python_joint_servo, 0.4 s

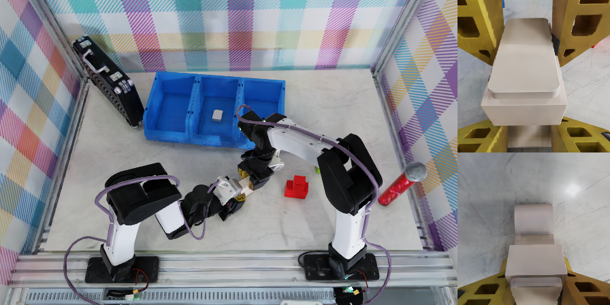R joints 36 108 76 -58 -21 93, 243 -55 60, -21 28 -94, -83 -55 2, 31. L joints -56 115 22 70 0 0, 224 -28 17, 51 -77 -39, -83 -55 0, 31. Camera -165 -12 950, 50 1 -87, -1 -100 -2
right.servo_j([0.627, 1.889, 1.334, -1.012, -0.358, 1.616])
right.gripper.move(0.031)
left.servo_j([-0.973, 2.003, 0.381, 1.227, 0.006, 0.004])
left.gripper.move(0.031)

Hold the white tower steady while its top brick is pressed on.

right.servo_j([0.626, 1.899, 1.322, -0.999, -0.351, 1.615])
right.gripper.move(0.000)
left.servo_j([-0.973, 2.002, 0.381, 1.227, 0.006, 0.004])
left.gripper.move(0.000)
